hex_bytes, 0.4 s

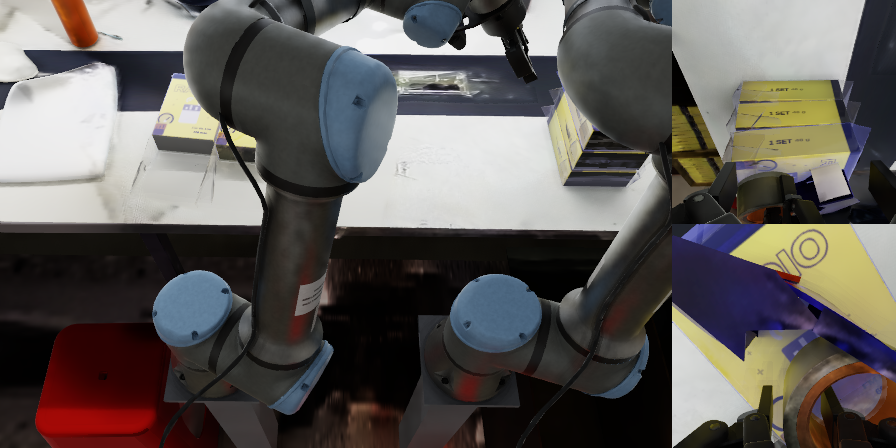R 526 799 782, 0 99 -14, 80 -8 -59, 35. L 355 739 806, 57 82 -1, 1 0 100, 87. Camera 997, 0 85 53, 100 0 0

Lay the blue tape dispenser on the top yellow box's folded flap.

7E48127208007FC8017BC800800800800800800000
